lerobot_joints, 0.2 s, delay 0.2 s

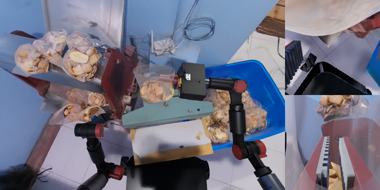R joints 160 -106 -87 -48 75 77 -55, 509 84 299, 9 100 2, 99 -8 -13, 8. L joints -109 -102 96 -130 13 132 -37, 389 389 -41, 28 -3 -96, 59 -78 20, 70. Camera 211 132 895, 35 4 -94, 4 -100 -3
{"right_j1.pos": 159.8, "right_j2.pos": -105.5, "right_j3.pos": -87.1, "right_j4.pos": -47.5, "right_j5.pos": 75.4, "right_j6.pos": 76.9, "right_j7.pos": -54.7, "right_grip.pos": 11, "left_j1.pos": -108.6, "left_j2.pos": -101.6, "left_j3.pos": 95.9, "left_j4.pos": -129.6, "left_j5.pos": 12.8, "left_j6.pos": 132.0, "left_j7.pos": -36.5, "left_grip.pos": 100}

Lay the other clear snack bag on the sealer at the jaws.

{"right_j1.pos": 159.3, "right_j2.pos": -105.4, "right_j3.pos": -86.0, "right_j4.pos": -48.6, "right_j5.pos": 74.9, "right_j6.pos": 80.0, "right_j7.pos": -50.1, "right_grip.pos": 4, "left_j1.pos": -108.6, "left_j2.pos": -101.6, "left_j3.pos": 95.9, "left_j4.pos": -129.6, "left_j5.pos": 12.8, "left_j6.pos": 132.0, "left_j7.pos": -36.5, "left_grip.pos": 100}
